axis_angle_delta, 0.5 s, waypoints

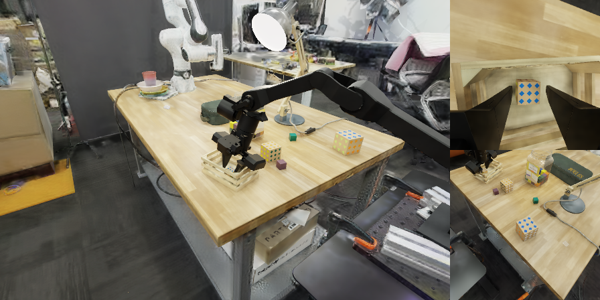R 528 197 37, 14 30 -94, 97 12 19, 45. Camera 13 576 471, 71 -50 -49, -58 -82 -1

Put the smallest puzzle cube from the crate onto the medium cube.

position: -0.1 -0.1 -0.5; rotation: -0.21 -0.51 0.84 0.2; gripper: 4.5
